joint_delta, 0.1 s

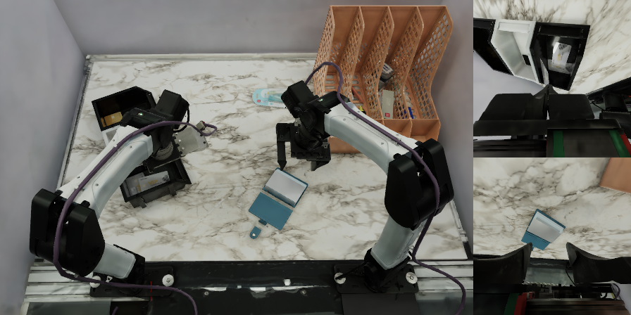R joints 31 101 80 -58 2 29, 283 -125 100, 16 8 -98, 0 -100 -8, 80. L joints -24 82 68 -62 -14 44, 273 261 145, 30 14 -94, -86 -39 -33, 0. Camera -170 43 955, 49 0 -87, -1 -100 0

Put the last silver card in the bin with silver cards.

R491501502504464402500 L501509391617497499499
